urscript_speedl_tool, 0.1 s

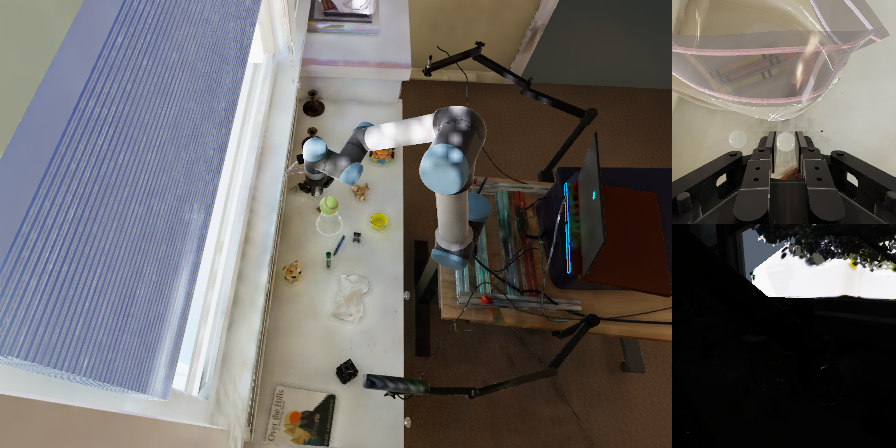R -71 1367 840, -2 100 8, 94 0 34, 17. Camera 1404, 0 89 46, 100 0 0

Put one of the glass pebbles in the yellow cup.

speedl(in_tool([0.000, 0.000, 0.000, 0.00, 0.00, 0.00]), a=5)
rq_move(255)
